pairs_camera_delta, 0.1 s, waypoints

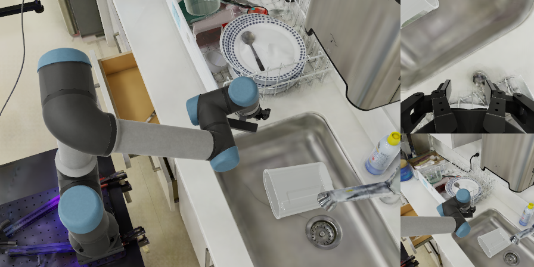R 152 -58 1560, 14 18 97, -96 -20 18, 49. Camera 1419, 0 -50 -86

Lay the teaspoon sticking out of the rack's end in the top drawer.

position x=-2 y=-6 z=+6 rotation rx=-0.9 ry=-3.7 rz=-4.3 grip=-1
